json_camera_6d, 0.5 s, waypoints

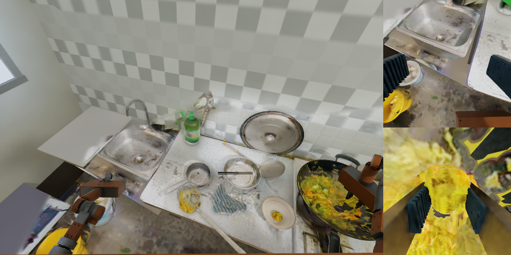R 726 331 818, 27 74 61, 24 56 -79, 35. L -375 261 898, 1 -1 100, 100 1 -1, 88. Base. Camera 1017, 0 -72 -70
{"right": {"position": [0.726, 0.331, 0.818], "rotation": [0.932, -0.361, 0.029, 0.242, 0.563, -0.790], "gripper": 0.035}, "left": {"position": [-0.375, 0.261, 0.898], "rotation": [0.013, -1.000, -0.006, 1.000, 0.013, -0.012], "gripper": 0.088}, "base": [0.000, 0.000, 0.000]}

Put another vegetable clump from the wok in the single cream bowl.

{"right": {"position": [0.563, 0.258, 0.814], "rotation": [0.877, -0.476, -0.071, 0.279, 0.623, -0.730], "gripper": 0.033}, "left": {"position": [-0.375, 0.261, 0.898], "rotation": [0.013, -1.000, -0.006, 1.000, 0.013, -0.013], "gripper": 0.088}, "base": [0.000, 0.000, 0.000]}
